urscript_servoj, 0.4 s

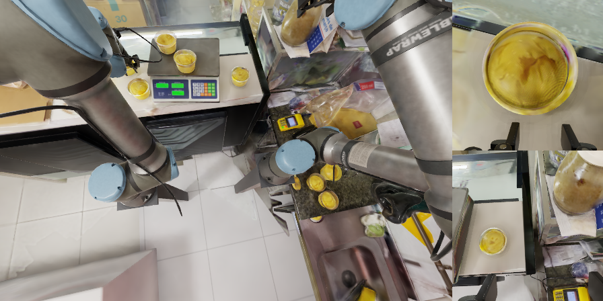R joints -72 -55 -110 -79 83 15, 377 -365 420, 48 -1 -88, 0 -100 1, 88. L joints -75 -106 -121 -28 90 -1, 567 318 55, 28 6 -96, 27 -96 2, 44. Camera -113 -3 746, 29 -12 -95, -15 -99 7
servoj([-1.2614, -0.9624, -1.9219, -1.3753, 1.4431, 0.2693]) # right
rq_move(0) # right
servoj([-1.3089, -1.8526, -2.1172, -0.4820, 1.5731, -0.0188]) # left
rq_move(128) # left

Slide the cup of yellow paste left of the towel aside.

servoj([-1.3193, -1.9234, -2.1421, -0.3307, 1.6210, -0.0970]) # left
rq_move(127) # left
